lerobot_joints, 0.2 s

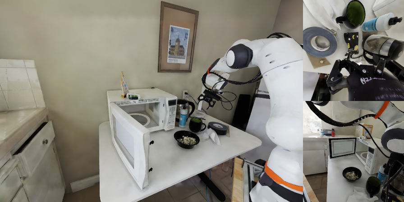R joints -38 32 -24 -98 43 134 -1, 427 -577 191, 37 -1 -93, 93 9 37, 88. Camera 190 527 544, 58 -76 -29, -79 -61 3
{"j1.pos": -37.6, "j2.pos": 32.2, "j3.pos": -23.6, "j4.pos": -98.2, "j5.pos": 43.4, "j6.pos": 133.7, "j7.pos": -1.4, "grip.pos": 100}

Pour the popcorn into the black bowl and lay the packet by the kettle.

{"j1.pos": -36.8, "j2.pos": 32.1, "j3.pos": -24.3, "j4.pos": -98.8, "j5.pos": 41.1, "j6.pos": 132.4, "j7.pos": 0.7, "grip.pos": 100}
